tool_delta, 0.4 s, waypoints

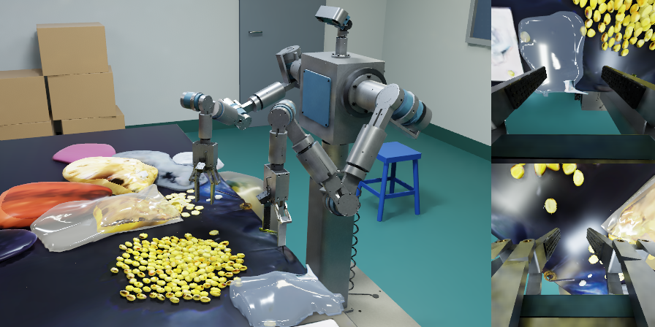R -149 771 1729, -3 100 -4, -94 -2 34, 50. L 79 710 1320, -2 100 0, -36 -1 93, 93. Camera 870, 0 34 94, 100 0 0

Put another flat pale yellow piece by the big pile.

R436564526501495510501 L498497501500500500500
